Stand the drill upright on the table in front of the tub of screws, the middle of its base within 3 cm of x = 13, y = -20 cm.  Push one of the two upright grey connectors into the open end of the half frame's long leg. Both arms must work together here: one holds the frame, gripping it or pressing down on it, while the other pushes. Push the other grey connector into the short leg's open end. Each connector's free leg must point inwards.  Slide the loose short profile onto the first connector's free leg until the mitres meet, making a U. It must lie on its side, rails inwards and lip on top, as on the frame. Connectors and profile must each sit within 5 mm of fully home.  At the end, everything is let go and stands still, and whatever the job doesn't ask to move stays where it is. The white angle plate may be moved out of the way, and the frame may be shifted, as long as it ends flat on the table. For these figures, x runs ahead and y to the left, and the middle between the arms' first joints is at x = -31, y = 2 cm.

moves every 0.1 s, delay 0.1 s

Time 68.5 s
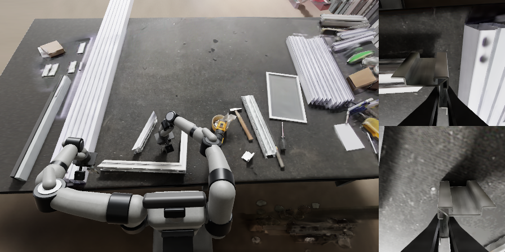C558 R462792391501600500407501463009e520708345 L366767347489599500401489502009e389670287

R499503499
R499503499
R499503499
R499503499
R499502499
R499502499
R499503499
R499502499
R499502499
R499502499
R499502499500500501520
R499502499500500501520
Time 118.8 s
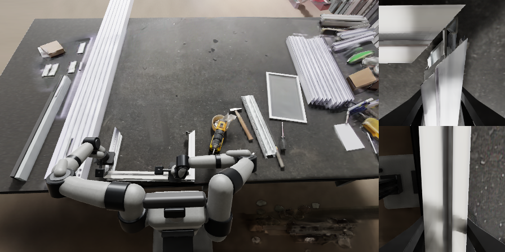C558 R473790338474596506502495600037e560718331 L384788356500600498400500503037e387682299

R499499504499500500490 L500499495
R499499505 L501500494
R499500504498500500490 L501500494
R500500504 L501500496
R500500504499500500490 L501500496
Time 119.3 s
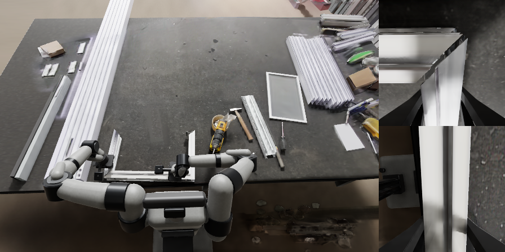C558 R473790339474596503502498600037e560718331 L384788351500600498400501503037e386681296

R499500504499500501490 L501501496
R499500504499501501490 L502502496
R499499504 L502501500
R499499504 L502501500
R500500503 L502501500
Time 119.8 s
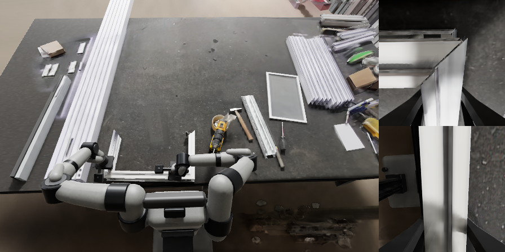C558 R473790339474596501501499600037e560717332 L384788350500600500400500503037e386680294

R499499503 L502501500
R500499504 L502501501
R500499503 L502501501
R500500503
R500500503 L502501501
R500500502
R500500503
R500500502
R500500502
R500500502
R500500502 L502500501
L505500503
L504500503
R500500502 L506500505
R500500502 L507500506
R500500502 L507500506
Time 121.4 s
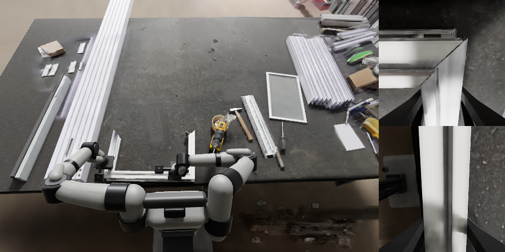C558 R473790339474596501501499600037e560717332 L384788351498600499400498502037e386680295

R500500502 L506499506
R500500502 L506499505
R500500502 L506499505
R500500502 L506499505
R500500502 L506499505
L506499504
R500500502 L506499504
R500500502 L506500504
R500500502 L505500504
R500500502 L506499504
R500500502 L506499503
R500500502 L505500503
R500500502 L505499504
R500500502 L506499504
R500500502 L505500503
R500500502 L503500502
R500500502 L501501500500500500490
R500500502 L501501500500500500522
R500500502 L501500501500500500522
R500500502 L501500501500500500520
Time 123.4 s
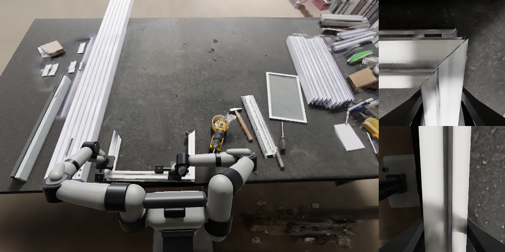C558 R473790339474596501501499600037e560717332 L385788351499600499400499502045e386680295

R500500502 L496498502501501501504
R500500502 L495497502
R500500502 L494497502
R500500502 L495498502
R500500502 L497499501
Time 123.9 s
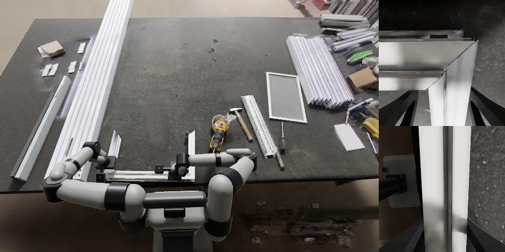C558 R473790339474596501501499600037e560717332 L386789350500600498400500503057e386681296

R500500503 L497499501
R500500502 L498499501
R500500502
R500500502500500500523 L499488500
R500500502500500500523 L499477500
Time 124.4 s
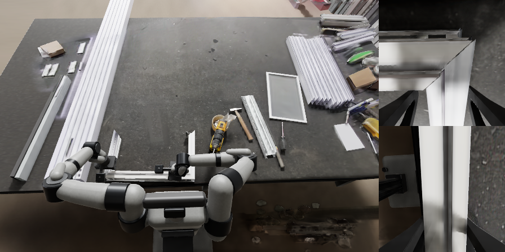C558 R473790339474596501501499600037e560717332 L385788351499600498400499503057e386680295

R500499502500500500520 L500470502
R497497497 L502471503
R498482498 L506468507
R499466499 L508466510
R504455508 L509465513
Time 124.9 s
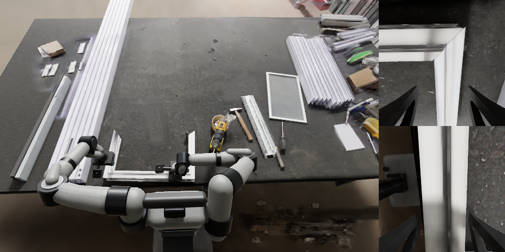C558 R474787339474597500502501600057e560714331 L386775352500600498400500503057e387675292

R512456515e510450500 L510466513
R520458517e513438494 L510466513
R520455522 L511466515
R516467515 L505479510
R509478512 L500493504
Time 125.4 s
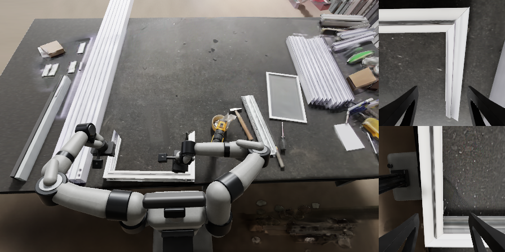C558 R481766345475597500502501600057e565694329 L391758358500600499400500503057e389670291

R505486506e502474491 L498501499
R504488505e500475492 L498501499
R505489505
R504493503
R503494503
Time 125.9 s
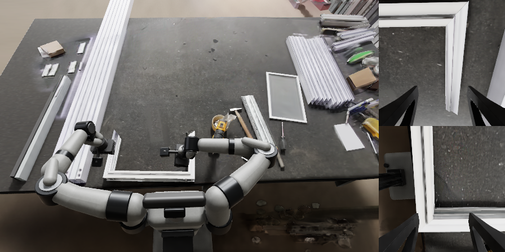C558 R483759349474597501501499600057e567684325 L391757359499600500400499503057e389670292

R502493503e499485494
R502492503e498483493
R503493503
R501497500
hold
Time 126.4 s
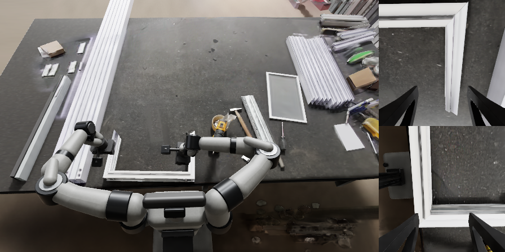C558 R484756351474597502501498600057e567679323 L391757359499600500400499503057e389670292

hold
hold
hold
hold
hold
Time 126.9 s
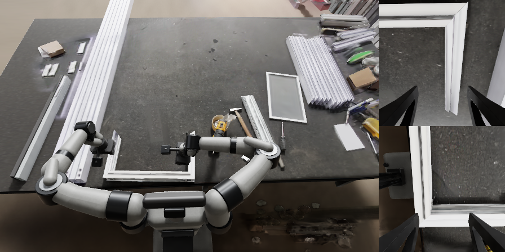C558 R484756351474597502501498600057e567679323 L391757359499600500400499503057e389670292

hold
hold
hold
hold
hold
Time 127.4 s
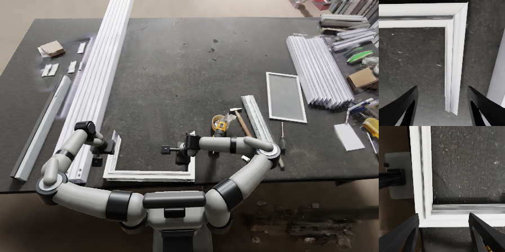C558 R484756350474597502501498600057e567679323 L391757359499600500400499503057e389670292

hold
hold
hold
hold
hold
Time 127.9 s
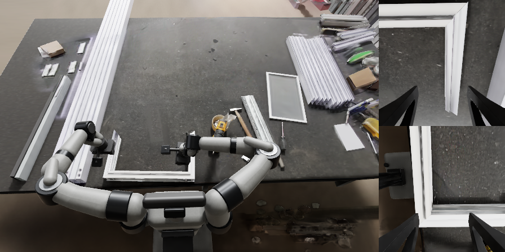C558 R484756350474597502501498600057e567679323 L391757359499600500400499503057e389670292

done
